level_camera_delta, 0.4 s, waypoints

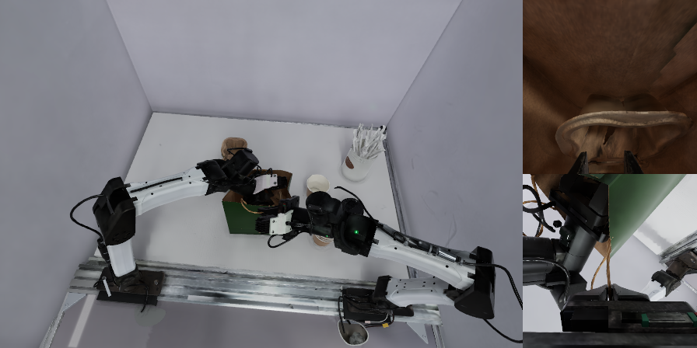R 20 672 315, -86 36 37, -4 67 -74, 3. L 49 796 416, 71 71 0, 0 0 -100, 26. Camera 986, 2 84 54, 100 -3 0

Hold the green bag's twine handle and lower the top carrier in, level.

R500500500500500500497 L522515499500501498499
